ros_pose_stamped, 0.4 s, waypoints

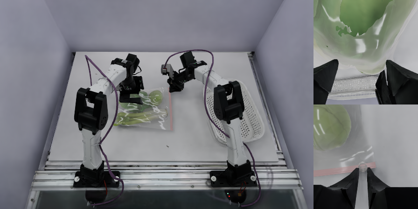R 465 -39 48, 5 71 -71, 99 -11 -3, 15. L 394 119 97, 6 -10 -99, 100 -3 6, 84. Camera -165 38 972, 50 0 -87, 0 -100 0
right_pose: {position: {x: 0.4650, y: -0.0393, z: 0.0476}, orientation: {x: -0.692, y: -0.612, z: -0.275, w: 0.267}}
right_gripper: {position: 0.0148}
left_pose: {position: {x: 0.3938, y: 0.1193, z: 0.0974}, orientation: {x: 0.716, y: 0.696, z: -0.013, w: 0.055}}
left_gripper: {position: 0.0838}

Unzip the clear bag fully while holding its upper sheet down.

right_pose: {position: {x: 0.4711, y: -0.0481, z: 0.0517}, orientation: {x: -0.697, y: -0.610, z: -0.278, w: 0.255}}
right_gripper: {position: 0.0000}
left_pose: {position: {x: 0.3839, y: 0.1235, z: 0.0681}, orientation: {x: 0.724, y: 0.689, z: -0.007, w: 0.018}}
